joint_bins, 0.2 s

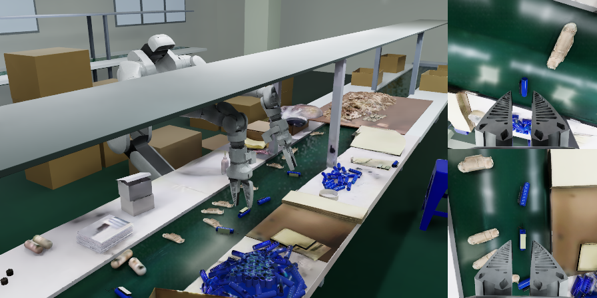R joints 32 -39 -98 -85 10 -49 63, 596 -196 52, 12 -1 -99, 99 -6 12, 53. L joints 10 59 46 -100 52 -40 -65, 593 282 52, 42 0 -91, -23 97 -11, 55. Camera 1361 -1474 828, -52 78 -34, 83 56 0

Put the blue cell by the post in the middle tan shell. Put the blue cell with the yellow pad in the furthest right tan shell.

122 135 128 140 129 131 123 115 130 128 130 133 132 127 140 114
